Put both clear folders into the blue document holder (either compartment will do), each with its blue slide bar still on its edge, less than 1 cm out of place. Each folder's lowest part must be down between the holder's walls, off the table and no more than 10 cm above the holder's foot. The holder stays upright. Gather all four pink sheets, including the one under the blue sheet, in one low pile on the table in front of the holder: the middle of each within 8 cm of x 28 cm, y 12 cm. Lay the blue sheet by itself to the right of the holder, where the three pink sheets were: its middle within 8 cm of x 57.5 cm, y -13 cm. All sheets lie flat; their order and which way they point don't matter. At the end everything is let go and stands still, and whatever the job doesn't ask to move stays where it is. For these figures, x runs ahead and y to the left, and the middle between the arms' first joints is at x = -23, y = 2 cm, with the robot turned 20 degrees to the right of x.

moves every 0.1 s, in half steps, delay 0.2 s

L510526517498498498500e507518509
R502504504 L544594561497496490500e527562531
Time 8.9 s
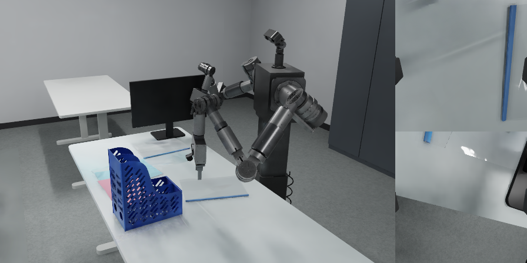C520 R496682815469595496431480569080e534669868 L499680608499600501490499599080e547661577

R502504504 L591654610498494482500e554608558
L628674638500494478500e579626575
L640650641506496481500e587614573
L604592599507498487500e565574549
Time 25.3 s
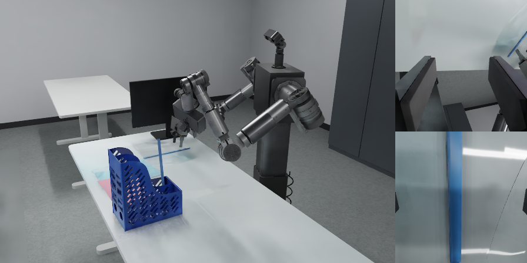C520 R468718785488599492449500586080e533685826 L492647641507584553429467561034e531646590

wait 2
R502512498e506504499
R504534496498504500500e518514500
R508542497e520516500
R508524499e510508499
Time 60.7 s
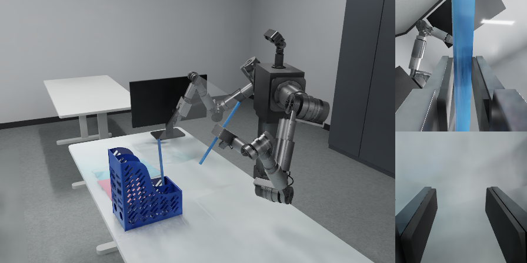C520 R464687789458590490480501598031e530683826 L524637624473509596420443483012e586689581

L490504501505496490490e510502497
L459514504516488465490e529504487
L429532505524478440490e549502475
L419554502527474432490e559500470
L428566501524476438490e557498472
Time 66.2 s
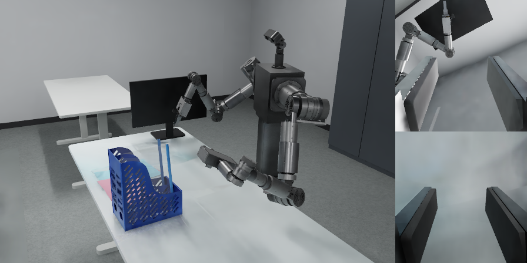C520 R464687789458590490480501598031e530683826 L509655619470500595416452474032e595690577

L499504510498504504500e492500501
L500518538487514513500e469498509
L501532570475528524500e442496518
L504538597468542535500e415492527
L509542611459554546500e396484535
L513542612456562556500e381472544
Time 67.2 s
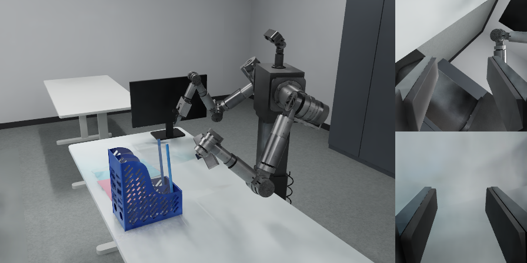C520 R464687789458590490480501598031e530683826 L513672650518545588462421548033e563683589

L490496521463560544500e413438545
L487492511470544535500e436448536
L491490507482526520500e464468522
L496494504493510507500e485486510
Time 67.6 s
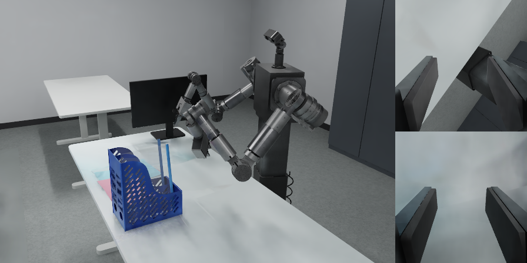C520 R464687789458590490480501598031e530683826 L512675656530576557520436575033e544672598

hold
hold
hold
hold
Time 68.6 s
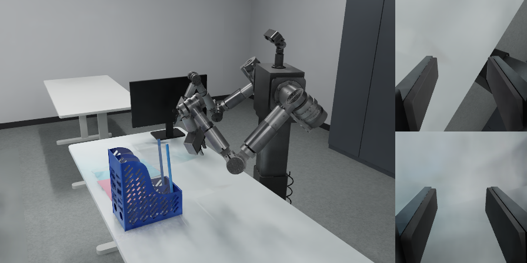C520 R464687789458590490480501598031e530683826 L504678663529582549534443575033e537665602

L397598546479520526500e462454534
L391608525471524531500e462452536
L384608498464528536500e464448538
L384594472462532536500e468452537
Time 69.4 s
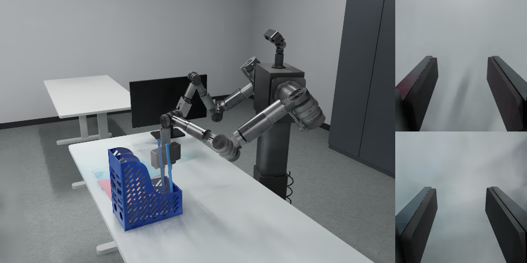C520 R464687789458590490480501598031e530683826 L457716667497600506576499565033e524648616

L457504469483514512500e493484513
L485500490494504503500e497494506
hold
hold
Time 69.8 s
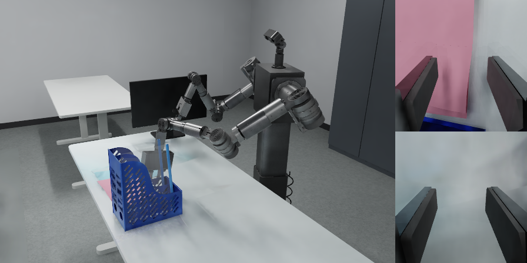C520 R464687789458590490480501598031e530683826 L444719659483598490583520552033e522643619

hold
hold
L498514502500502500500e502504504
L491542505500506500500e502510516
L491546505500506500500e504512521
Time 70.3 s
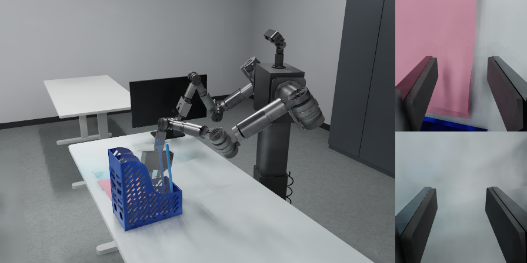C520 R464687789458590490480501598031e530683826 L443720659482598490584520551033e521643620

L500524504e503508512
L502506502
hold
hold
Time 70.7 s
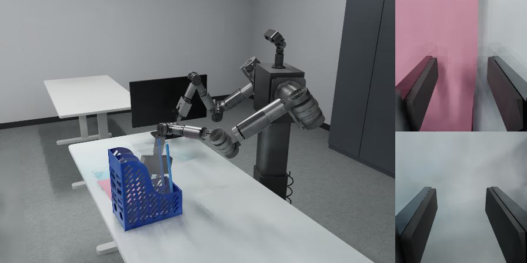C520 R464687789458590490480501598031e530683826 L442726659482598490585521548033e522644623

hold
L500502500
L500504500
L500504500
L500504500e510528515
L500506500e514534520
L507512511
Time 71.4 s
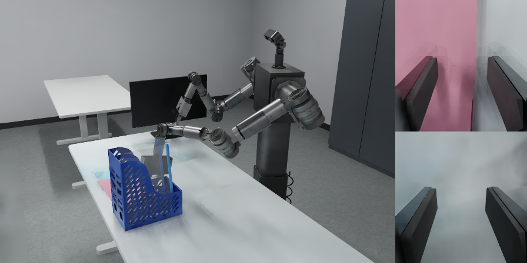C520 R464687789458590490480501598031e530683826 L441726659481598490585521548033e522645623

L504506504
L500504500
L500504500e507514513
L500504500e509516513
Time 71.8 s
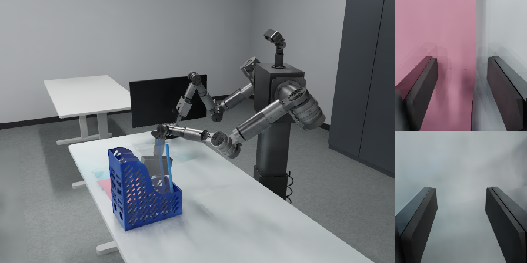C520 R464687789458590490480501598031e530683826 L442727660482598490585521548033e524649625

L502508504
L502506502
L500500500
hold
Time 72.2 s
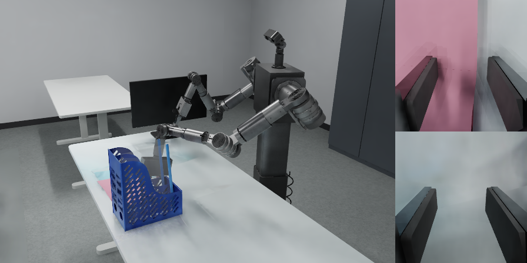C520 R464687789458590490480501598031e530683826 L442728659482598490585521548033e525651627

L502500500
L502498500
hold
L500500500500500500481
L500504500500500500481
L500504500500500500492
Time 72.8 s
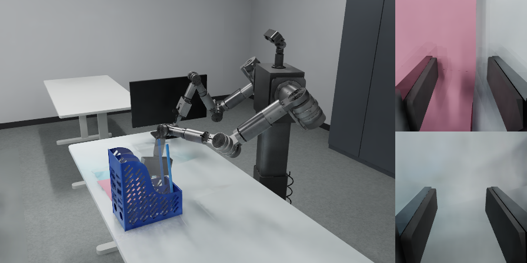C520 R464687789458590490480501598031e530683826 L442728660481598490585521548027e525651627

L500502500500500500484
L500500500500500500485
L500500500500500500492
L500500500500500500492
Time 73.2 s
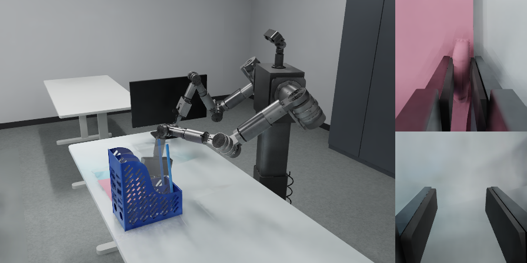C520 R464687789458590490480501598031e530683826 L442728660482598490585521548010e525651627

L500500500500500500492
hold
hold
hold
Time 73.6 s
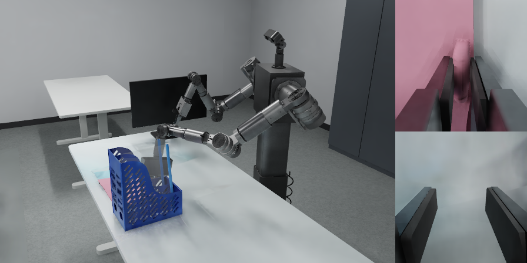C520 R464687789458590490480501598031e530683826 L442728660482598490585521548010e525651627

hold
hold
hold
hold
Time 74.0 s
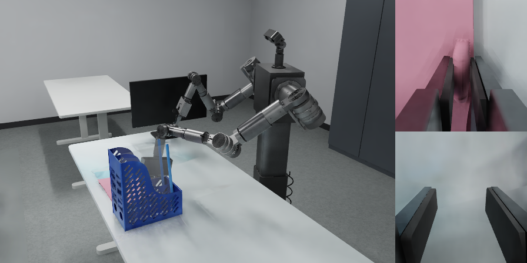C520 R464687789458590490480501598031e530683826 L442728660482598490585521548010e525651627

L519486512
L538472522
L559458536
L574448544
L577442550
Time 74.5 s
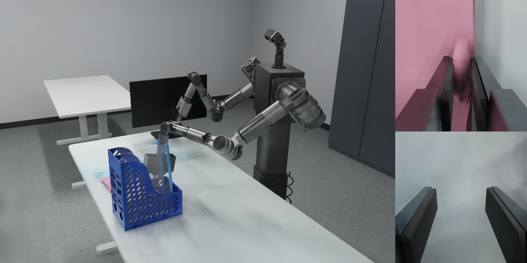C520 R464687789458590490480501598031e530683826 L448724663482598490585520549010e526654625

L577444550e520534516
L541470530e514524518
L513496513
hold
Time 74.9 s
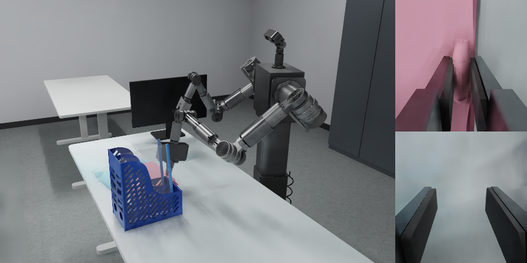C520 R464687789458590490480501598031e530683826 L462712672482598490585521548010e529660624

hold
hold
L517500514e504506504
L559498550504496498492e514522518
L606494585510492497492e527540533
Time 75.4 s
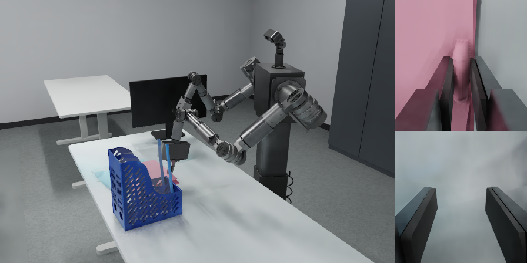C520 R464687789458590490480501598031e530683826 L463712673482598490585521548010e530661625

L638486605514492497492e538552542
L647480598514492497492e542550545
L629480576512492497492e538542540
L584484547510496497492e525526527
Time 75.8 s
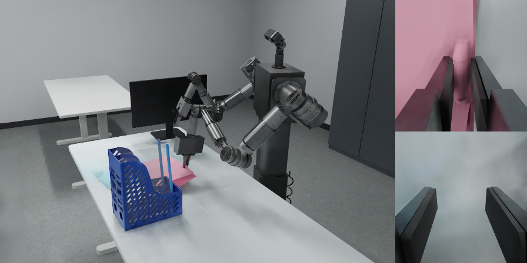C520 R464687789458590490480501598031e530683826 L487710689484599496581516556010e535668631

L534494520e511512511
L508500505
hold
hold
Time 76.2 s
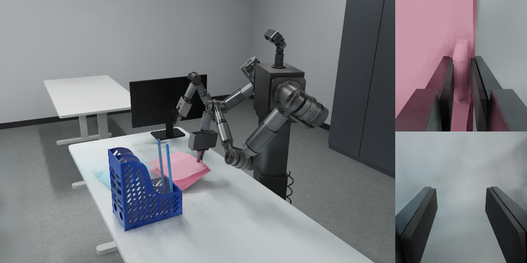C520 R464687789458590490480501598031e530683826 L501707697485599501580512559010e540674636

hold
L518514480496494496492e509512491
L566546424489482487492e534542463
L620576368480470478492e565572432
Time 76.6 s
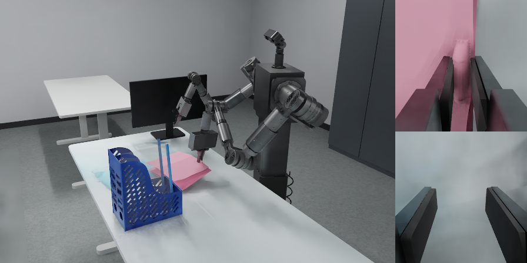C520 R464687789458590490480501598031e530683826 L502707697486599500579511560010e542675635

L651582341474466475492e587580417
L644564354474470477492e586568422
L601540402484482484492e564542446
L542516460495494493492e529518477
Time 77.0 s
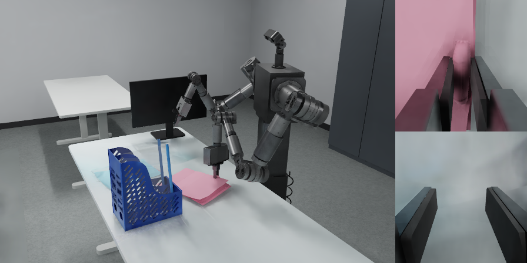C520 R464687789458590490480501598031e530683826 L526720670501599484566511574010e553686624

L511504491
hold
hold
hold
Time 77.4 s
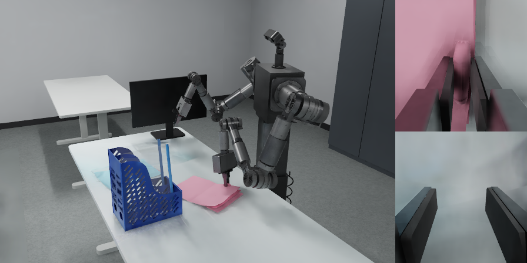C520 R464687789458590490480501598031e530683826 L535724662507598479562512577010e560691618

L500500500500500500518
L500500500500500500518
L500500500500500500507
hold
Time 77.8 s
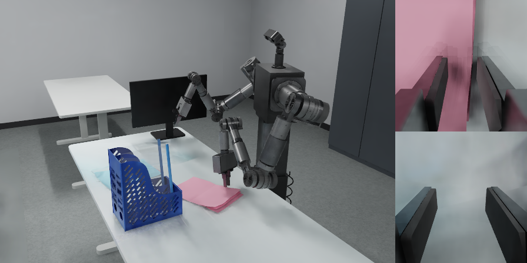C520 R464687789458590490480501598031e530683826 L535724662507598479562512577023e560691618

hold
hold
L487480511
L471460523
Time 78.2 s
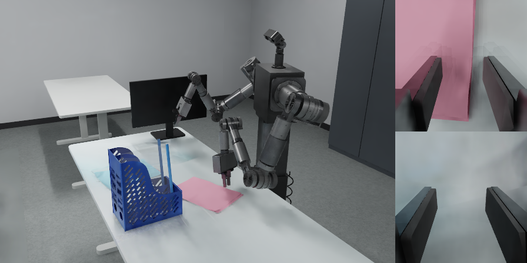C520 R464687789458590490480501598031e530683826 L535724662507598479562512577027e559691619

L454436539
L443420548
L462448534
L486482515e477480504
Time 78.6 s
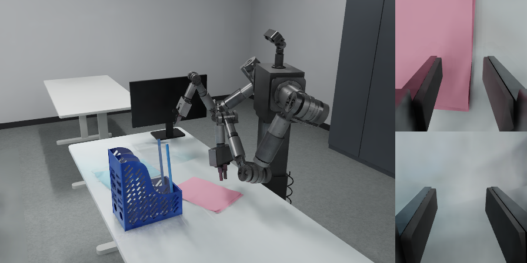C520 R464687789458590490480501598031e530683826 L529715666508597479563512577027e554687625

Le489492491
L496498498
hold
hold
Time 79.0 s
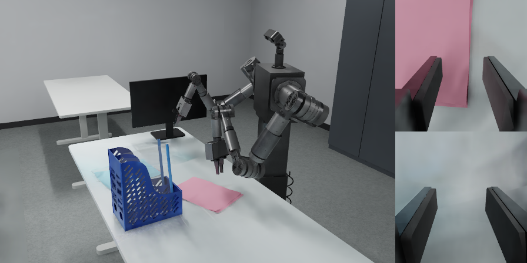C520 R464687789458590490480501598031e530683826 L526710670508598480563511577027e548683629

hold
hold
L495502506e498498502
L482506520504502500500e491492505
L464512540508504501500e485486509
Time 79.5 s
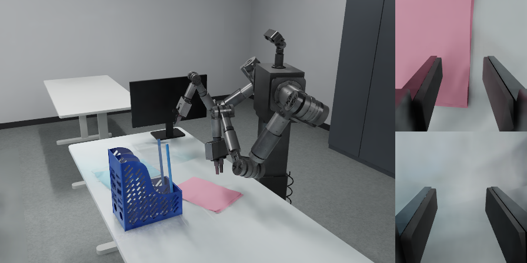C520 R464687789458590490480501598031e530683826 L526710670508598479563511577027e548683629

L444516557512506501500e476478514
L425520569514508503500e470470517
L408520577517508506500e466464521
L393520579519508508500e465458525
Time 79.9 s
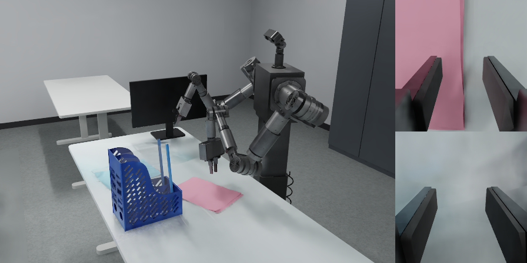C520 R464687789458590490480501598031e530683826 L517714680507599486566506575027e545679631

L381520578519510510500e463454526
L372514575519512514500e463448530
L364510566516510518500e465446531
L363506556516510520500e467444531
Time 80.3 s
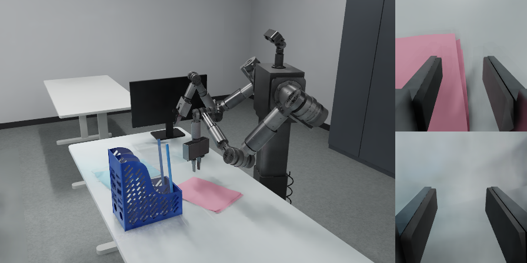C520 R464687789458590490480501598031e530683826 L494719697499600501572499570027e538671636

L368500547514512520500e469446529
L378498534510512519500e473448527
L389492527508510521500e477452526
L406494516506508519500e484460520
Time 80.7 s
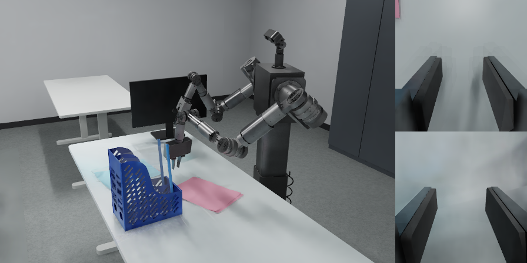C520 R464687789458590490480501598031e530683826 L465721709486598514578502563027e531660642

L422492512504508517500e486466517
L443492506503506512500e491474513
L468494503501504506500e495484508
L490496501e498494502
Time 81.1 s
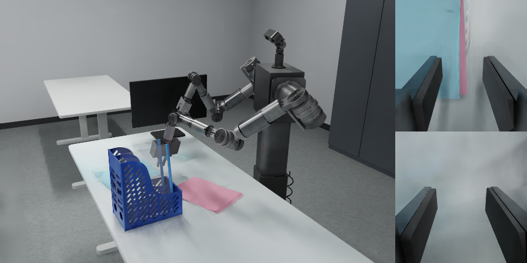C520 R464687789458590490480501598031e530683826 L447720712474595520581510558027e528652646

hold
hold
hold
hold
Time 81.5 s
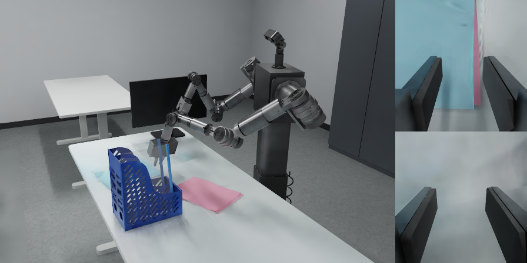C520 R464687789458590490480501598031e530683826 L444719713472594520582512557027e527651647

L502516502500496500500e504508502
L507550509500492500500e513518511
L511556509e515520514
L510532505e509512507
L504508502
hold
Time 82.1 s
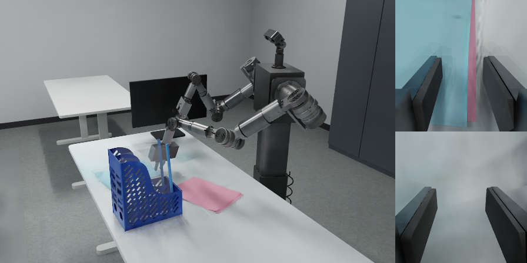C520 R464687789458590490480501598031e530683826 L445726714472594519579512560027e529653649

hold
hold
L500502500500498500487
L500502500500498500487
L500502502500500500489
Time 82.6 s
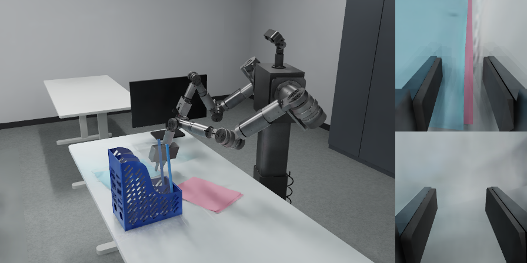C520 R464687789458590490480501598031e530683826 L445727714472594519579512560023e529653649

L500502500500500500492
hold
hold
hold
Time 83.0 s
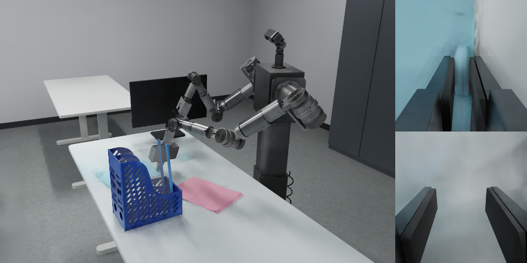C520 R464687789458590490480501598031e530683826 L445727714471594519579512560009e529653649

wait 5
L514480505500506500492
L529460509500512500492
L533454509500514502493
L531454509500514502493
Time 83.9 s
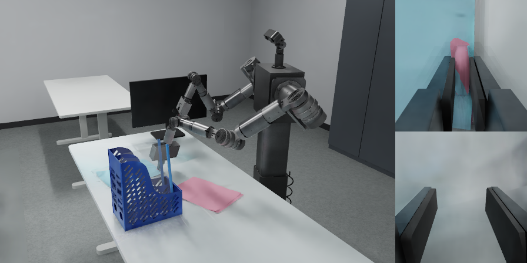C520 R464687789458590490480501598031e530683826 L446725715472594520580512559009e529654649

L517474506502508500493
L504494500
hold
hold
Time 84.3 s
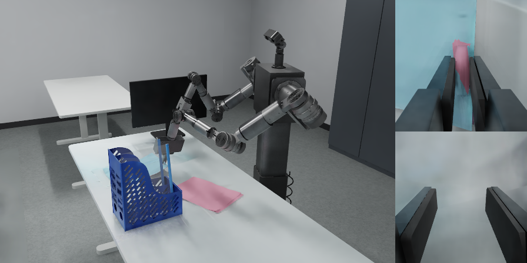C520 R464687789458590490480501598031e530683826 L452717716473594522585512552009e530656644

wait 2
L502500500498504500493e500498500
L508502499498512500493e499500494
L518506500498522500493e498502484
L528510497496532500493e496504477
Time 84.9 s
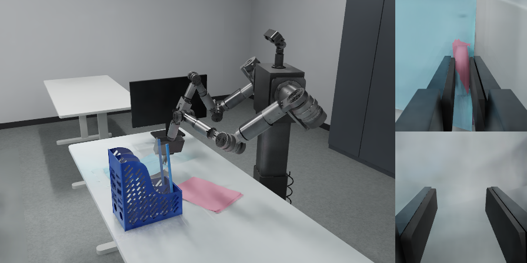C520 R464687789458590490480501598031e530683826 L453717716474594523586512549009e530656644

L535512496496540500493e497504474
L541514494496546498493e497504470
L547514491498550498493e498504466
L553514491498554500493e498504462
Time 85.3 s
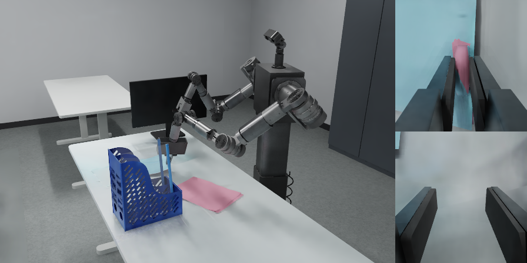C520 R464687789458590490480501598031e530683826 L459719717481594527596512525009e529657639

L556514488498554500493e498504462
L556512488500552500493e498504464
L554512487502548498493e500502466
L550512487502542498493e499502470
